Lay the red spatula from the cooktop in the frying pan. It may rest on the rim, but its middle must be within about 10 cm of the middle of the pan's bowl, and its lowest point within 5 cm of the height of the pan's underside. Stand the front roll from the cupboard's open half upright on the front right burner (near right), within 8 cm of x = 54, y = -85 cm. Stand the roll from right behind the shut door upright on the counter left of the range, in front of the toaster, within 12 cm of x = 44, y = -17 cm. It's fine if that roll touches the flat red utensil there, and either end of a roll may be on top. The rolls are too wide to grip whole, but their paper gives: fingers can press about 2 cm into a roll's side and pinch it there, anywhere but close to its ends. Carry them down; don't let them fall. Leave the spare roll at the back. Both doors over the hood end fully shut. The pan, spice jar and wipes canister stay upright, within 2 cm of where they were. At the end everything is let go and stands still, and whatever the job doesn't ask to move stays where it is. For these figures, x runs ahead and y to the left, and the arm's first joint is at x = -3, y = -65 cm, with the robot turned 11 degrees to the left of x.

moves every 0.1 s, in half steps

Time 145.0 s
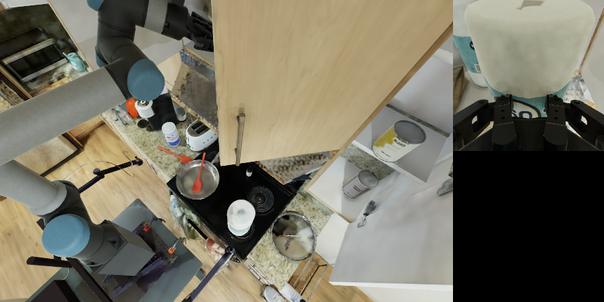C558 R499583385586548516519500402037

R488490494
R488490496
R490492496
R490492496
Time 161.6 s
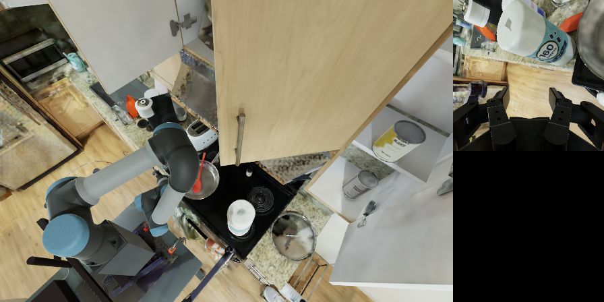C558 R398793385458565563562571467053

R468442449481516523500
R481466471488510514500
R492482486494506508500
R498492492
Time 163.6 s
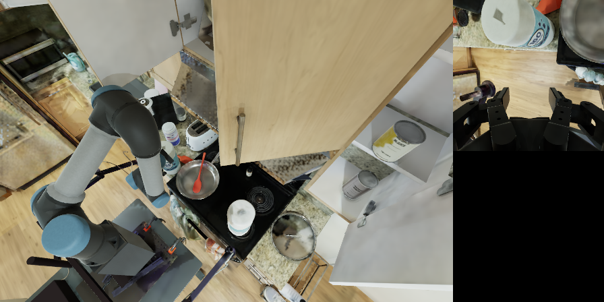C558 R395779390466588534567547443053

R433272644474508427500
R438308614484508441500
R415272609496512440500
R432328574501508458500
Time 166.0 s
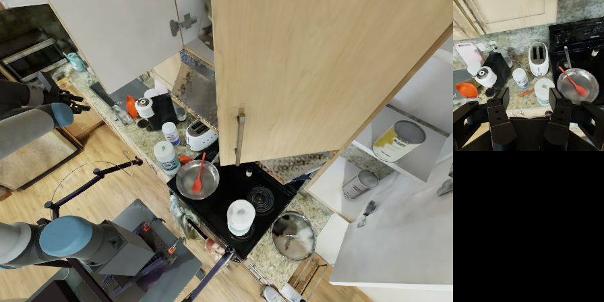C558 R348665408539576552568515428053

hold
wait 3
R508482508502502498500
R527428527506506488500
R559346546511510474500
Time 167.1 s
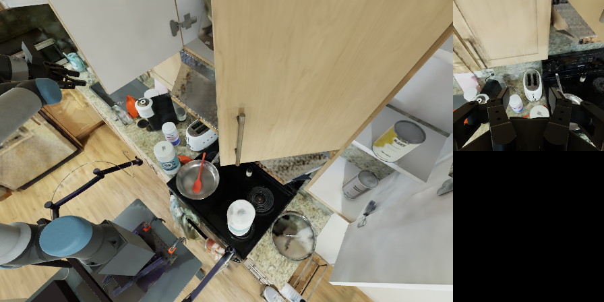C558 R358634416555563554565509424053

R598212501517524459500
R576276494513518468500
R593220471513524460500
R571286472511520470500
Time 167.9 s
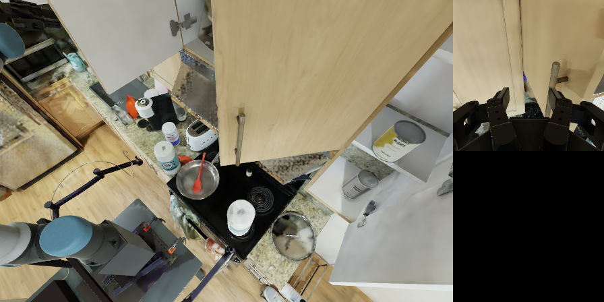C558 R375582412577541549553502415053

R539376457504514484500
R527418471504508488500
R517456483502504494500
R510478490
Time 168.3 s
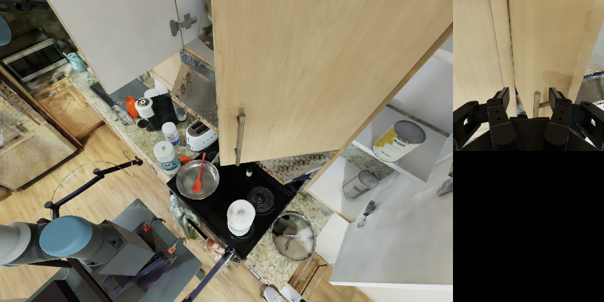C558 R380567407582535546549500413053

R506490494
R504494496
R504496498
hold
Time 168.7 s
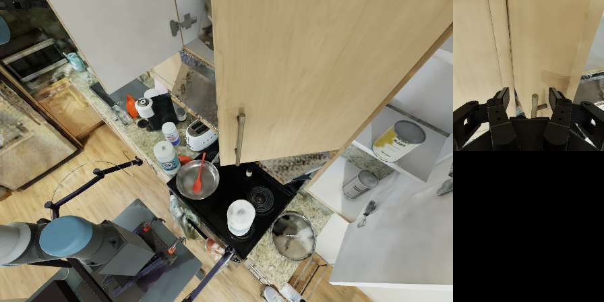C558 R380566406582534546549500413053

hold
hold
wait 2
R506502492500500500460
R516502485500500500460
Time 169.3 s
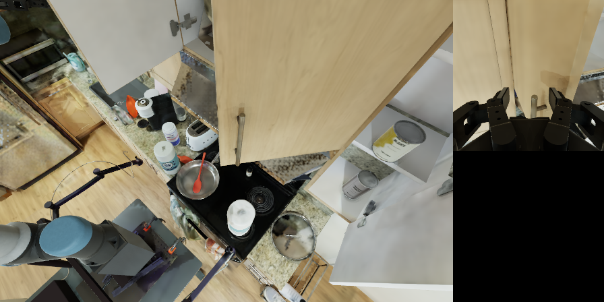C558 R381566406582534546549500413053

R525502479500500500460
R531504473
R535504471498500500460
R537504469498500500473
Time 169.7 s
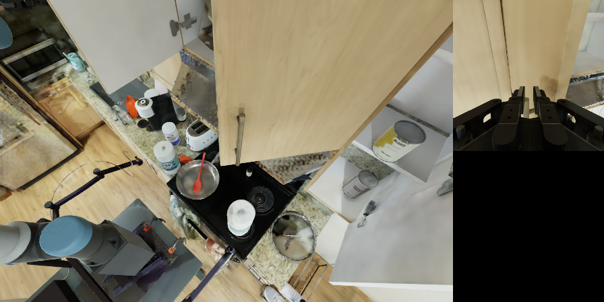C558 R384566404582534546549501413013

R537504469498500500487
R537504471500500500487
R537506471500500500495
R537506471
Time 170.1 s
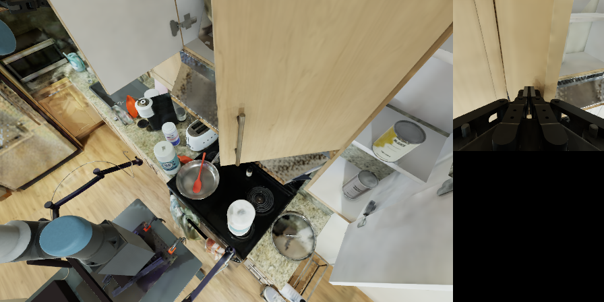C558 R389565399582534546548501413001

R539506471
R539506471498498500500
R539506471
R539506471
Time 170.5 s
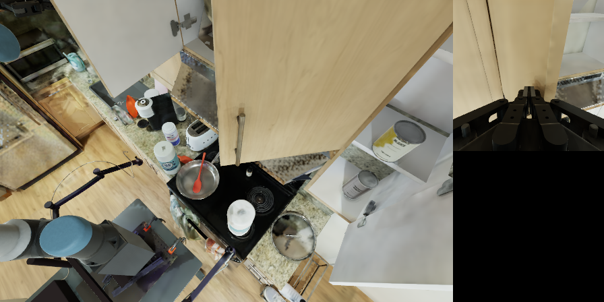C558 R393565396582534546549500413001

R539504471
R537504473498498500499
R539504475
R541506477500496500499
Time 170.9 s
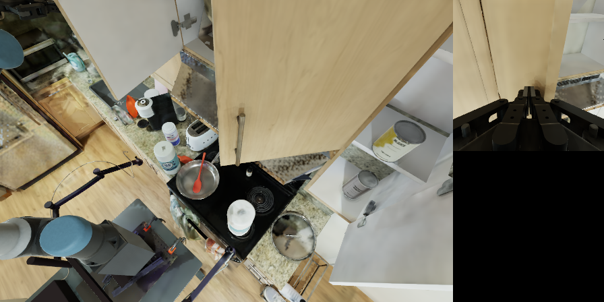C558 R397565393582534546549500413001

R543506477
R543506479
R545506479
R545506479
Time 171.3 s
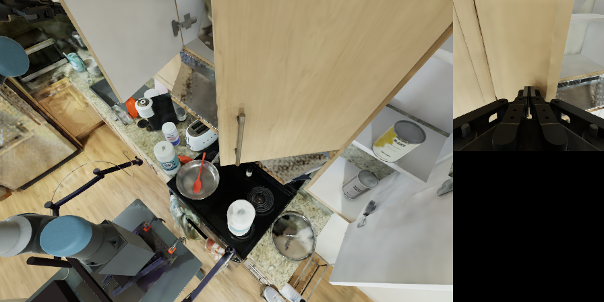C558 R403565390581534548550501414001

R545506479
R543506481498498500499
R543506483
R544506487
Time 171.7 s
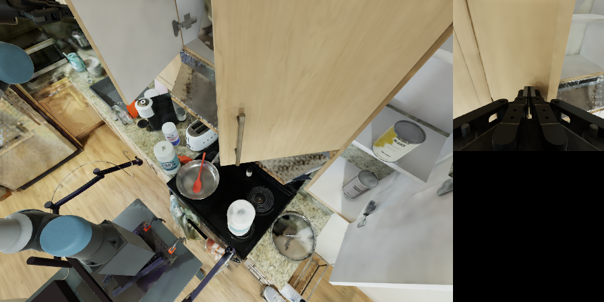C558 R409565387581534548551500414001

R546506489
R546506491498496500499
R548506492
R548506492
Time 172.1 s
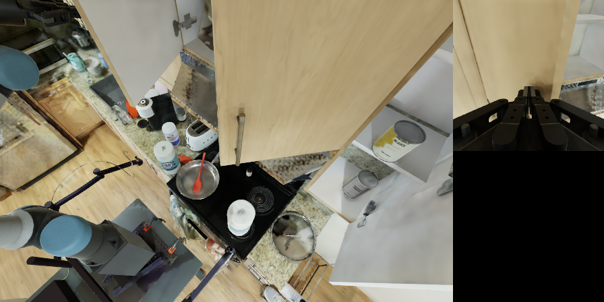C558 R414565386581534549552500414001

R548506492
R546506491
R546506493
R546506497
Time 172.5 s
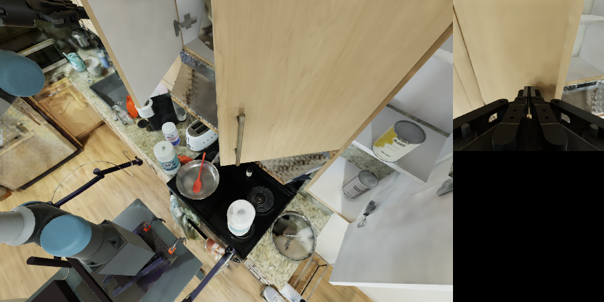C558 R420565385580534549552500415001

R548506500500498500499
R548506500
R550506502
R550506502500496502499
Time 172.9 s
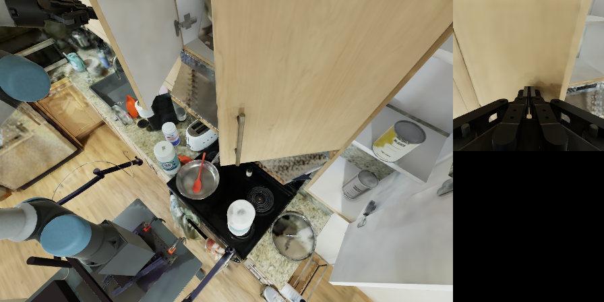C558 R426565385580534550553500415001

R550506502
R548506502
R548506502
R548506504
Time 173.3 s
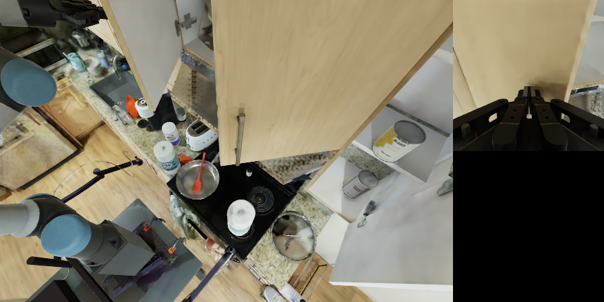C558 R432565385579534551554501416001

R548506506498498500499
R550506508
R550506510
R550504510
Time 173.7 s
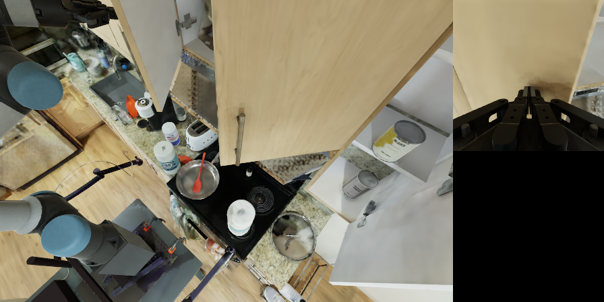C558 R437565385579534551554500416001

R550504510500496500499
R548504510
R548504512
R548504513
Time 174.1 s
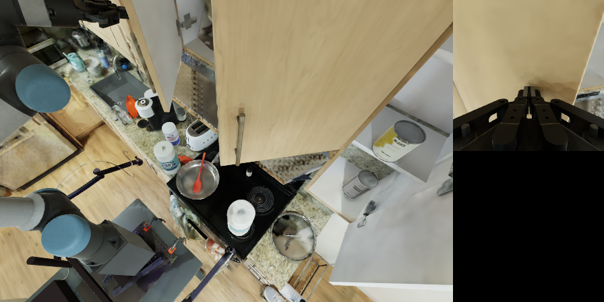C558 R443566386578534552555500417001

R550504516
R549504518
R549504518498498500499
R549504518
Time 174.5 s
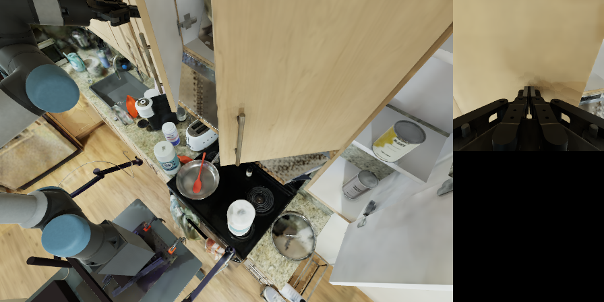C558 R448566387578534552555500417001

R549504518
R547504517498496500499
R547504519
R547504521
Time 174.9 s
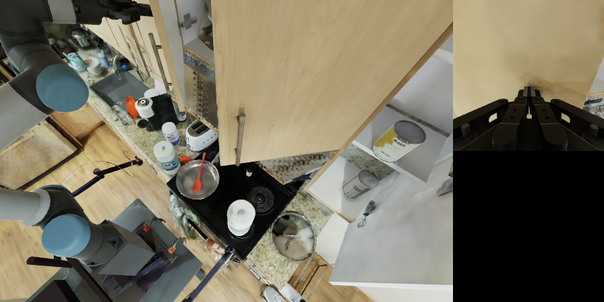C558 R454566389578534553556500417001

R547504523
R547504525
R547504525500498502499
R547504525
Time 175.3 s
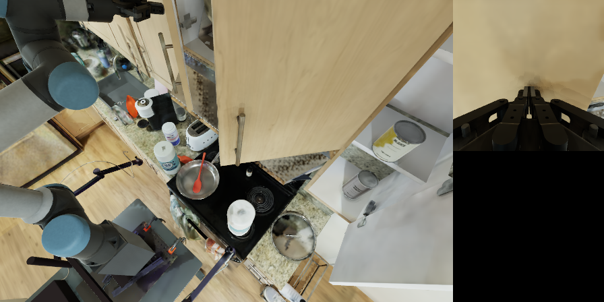C558 R459565392577534554557500418001

R547506525
R543506523500496502499
R543506525
R541504527
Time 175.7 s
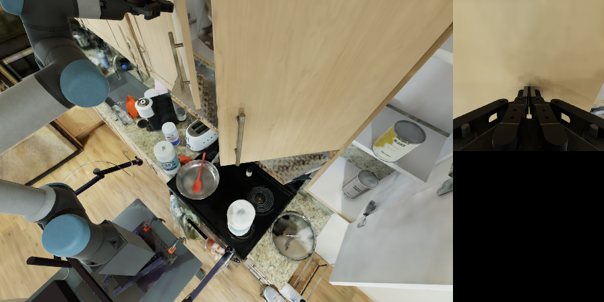C558 R465566394577534554558500418001

R543504529
R543504531
R543504533500498500499
R543506533
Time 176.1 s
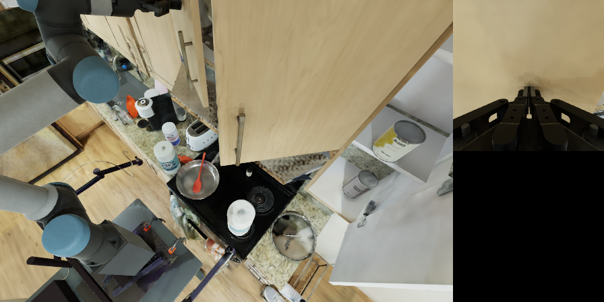C558 R469565398576534555558500419001

R543506533500496500499
R541506531
R539506533
R539504535
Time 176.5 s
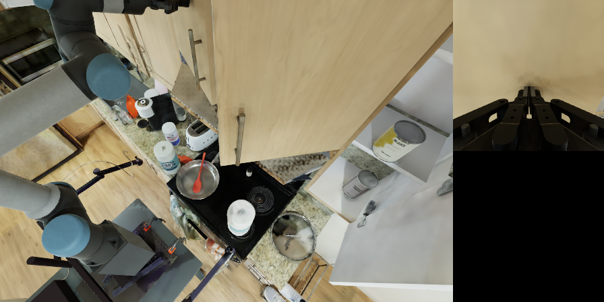C558 R474565401576534556559500419001

R537504535
R539504537498496500499
R539506537
R539506537
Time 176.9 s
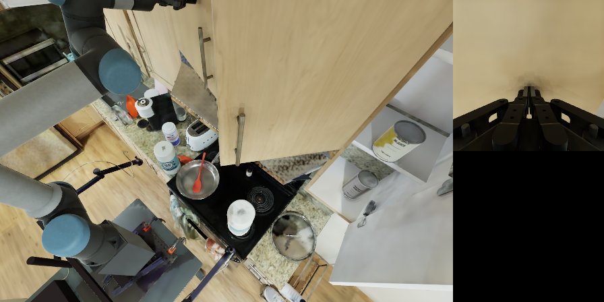C558 R478565405575534557560500420001

R537506537
R537506537
R535506533500498502499
R535506529
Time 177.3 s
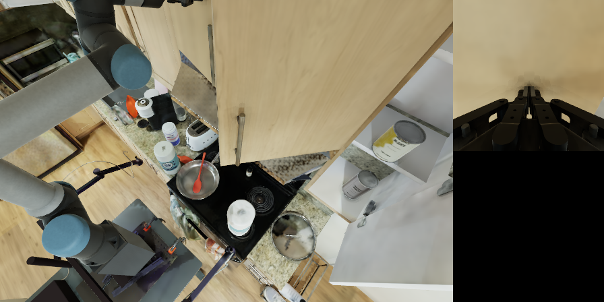C558 R483565409575534557561500421001

R533506525
R531506523
R529508521500498502499
R527508519
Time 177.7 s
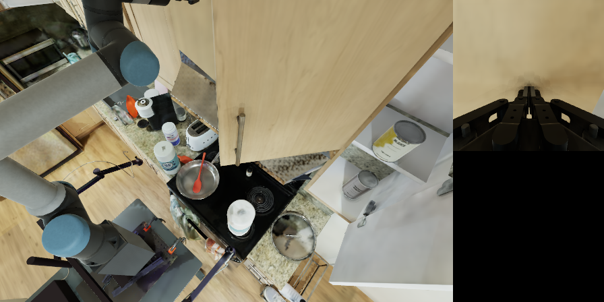C558 R486565411574534558561500421001

R525508517
R524508515
R522508513498498500499
R520508513
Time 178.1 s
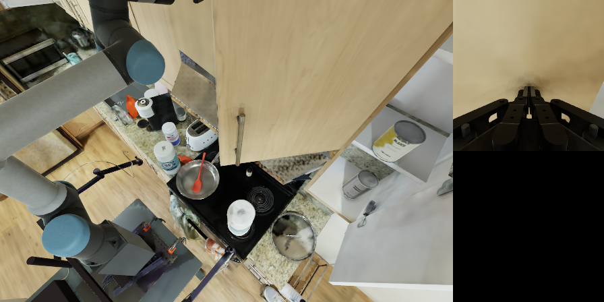C558 R489565413574534558562500421001

R518508511
R516508510
R514506510
R514506508
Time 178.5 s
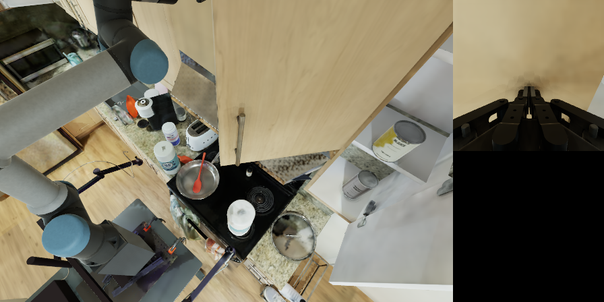C558 R490565414574534558562500422001

R512506508
R512508508
R510508508
R510508508
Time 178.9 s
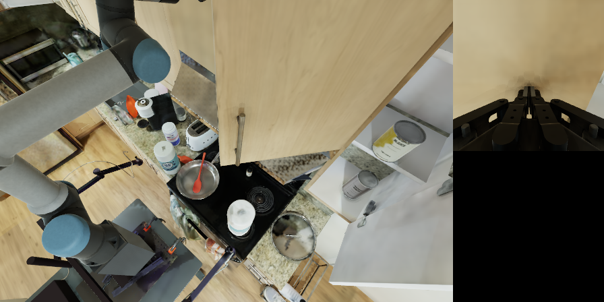C558 R491565414574534558562500422001

R510508508500498502499
R510508506
R510508506
R512508506
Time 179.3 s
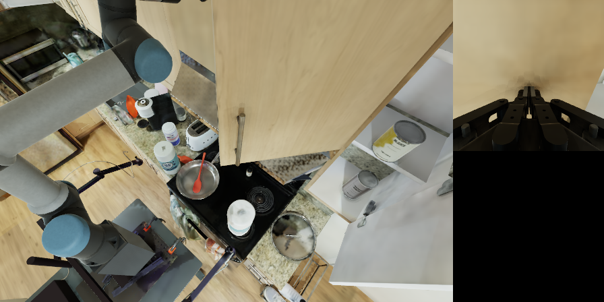C558 R492565415574534559562500422001

R512508506
R512508508
R510508508
R508508506
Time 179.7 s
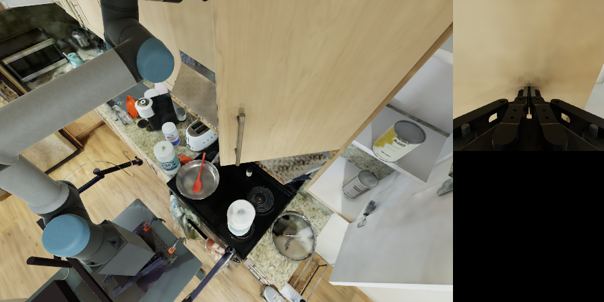C558 R493565415573533559563500422001

R506508504
R504508504
R504508504
R504508504
R502506502
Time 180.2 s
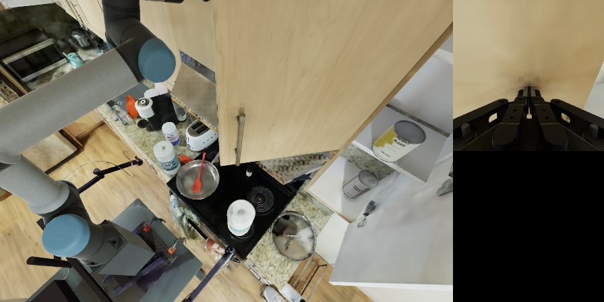C558 R494566416573534559563500422001

R502504502
hold
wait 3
R501492478498502500499
R500474422492506500499
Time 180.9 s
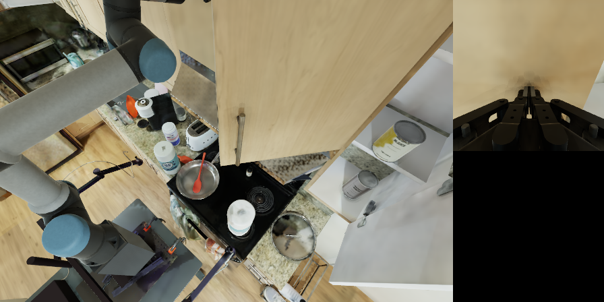C558 R494566415573535559563500422001

R497454344482512501499
R479434261474518503499
R477444289478516503499
R450444248474520505499
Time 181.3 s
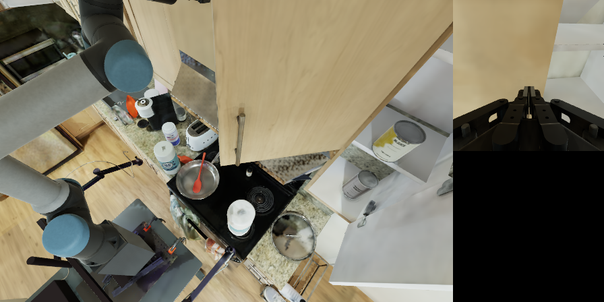C558 R494560394576540551558494419001

R420452229472522507499
R429466282476518505499
R407476279476520507499
R398486303478518507499
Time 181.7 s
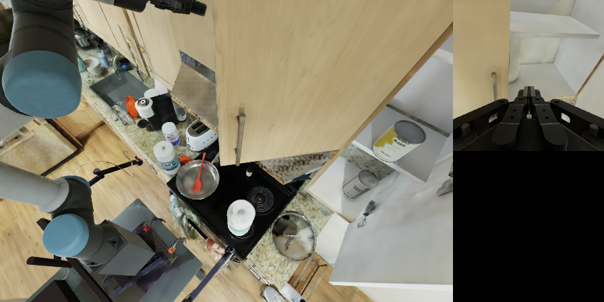C558 R487555368578546541552487416001

R407494339482516507499
R428498386486510506499
R452500430492506504499
R471502463496504502499
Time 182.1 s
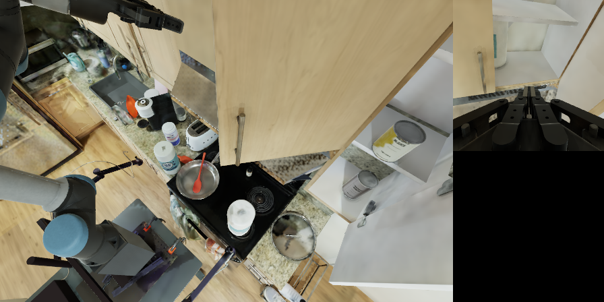C558 R477554350579551533547482414001

R485502482
R490500492
R494500496
R496500498
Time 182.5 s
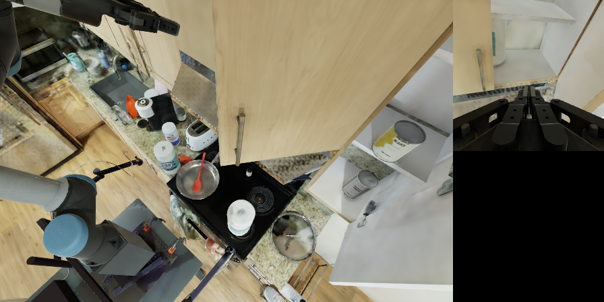C558 R475555348579552532547482414001

hold
hold
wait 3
R502500496498498500499
R509504482496496504499
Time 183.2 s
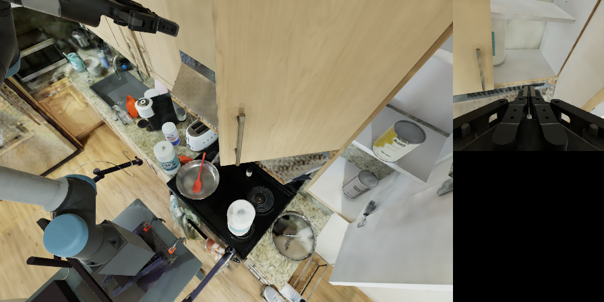C558 R475555348579552532547482413001

R515508460492494506499
R522512433488492510499
R525514407484488511499
R524512387484486513499
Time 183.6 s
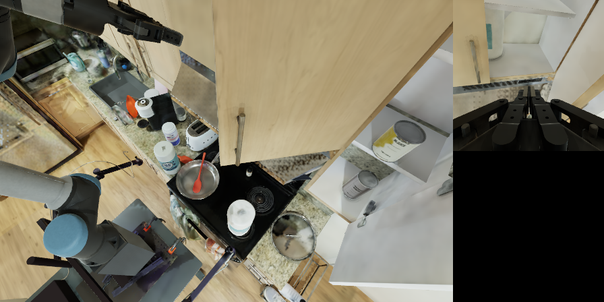C558 R478557341576556532550480416001

R520508373486484512499
R514502364492482510499
R506492364496482506499
R500480368502484500499
